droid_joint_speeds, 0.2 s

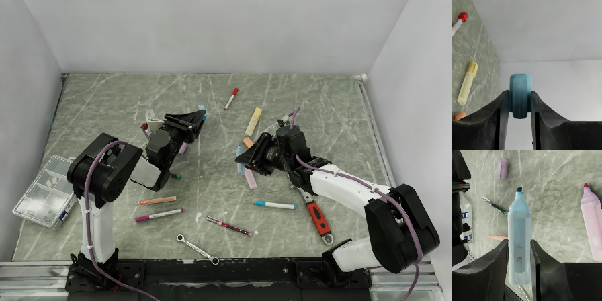R joints 28 80 39 6 -15 56, 300 -67 113, 58 59 -56, -8 -64 -76, 23. L joints -27 116 42 75 -4 -88, 441 59 141, 92 -38 3, -3 -1 100, 23. Camera -180 15 950, 52 -3 -85, -2 -100 3

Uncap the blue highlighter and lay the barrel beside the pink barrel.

[0.13, -0.09, 0.19, -0.64, 0.60, -0.25, 1.00, 0.00, 0.00, 0.00, 0.00, 0.00, 0.00, 1.00]
